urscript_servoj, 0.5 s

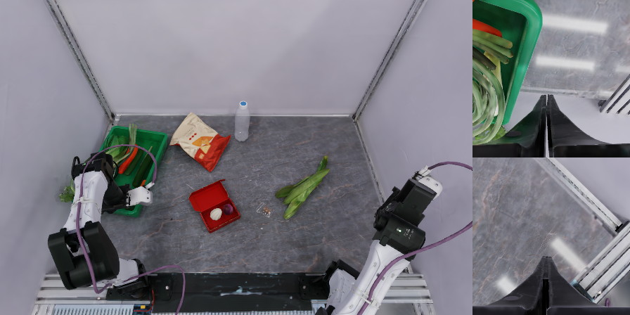R joints -37 43 65 -62 6 5, 146 -427 264, 55 -54 -64, -70 -72 0, 0. L joints 19 81 63 -71 1 97, 215 406 117, 1 -2 -100, -98 -19 0, 0. Camera -160 16 981, 56 -2 -83, 0 -100 2
servoj([-0.6386, 0.7453, 1.1267, -1.0851, 0.0973, 0.0909]) # right
rq_move(255) # right
servoj([0.3250, 1.4061, 1.0909, -1.2462, 0.0138, 1.6888]) # left
rq_move(255) # left

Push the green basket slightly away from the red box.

servoj([0.3917, 1.4225, 1.0810, -1.2411, -0.0092, 1.7274]) # left
